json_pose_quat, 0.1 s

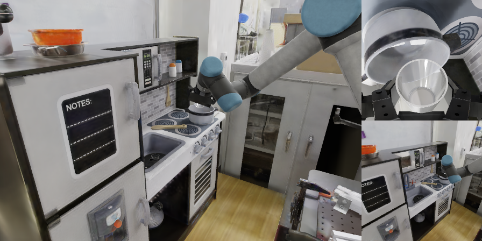R 732 -163 106, 46 -58 -67, 88 37 28, 48. Camera 232 745 440, 51 -77 -39, -83 -56 0
{"arm": {"position": [0.732, -0.163, 0.106], "rotation": [0.392, 0.551, 0.730, -0.102], "gripper": 0.048}}

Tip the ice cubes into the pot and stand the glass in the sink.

{"arm": {"position": [0.717, -0.140, 0.130], "rotation": [0.295, 0.632, 0.716, -0.017], "gripper": 0.008}}
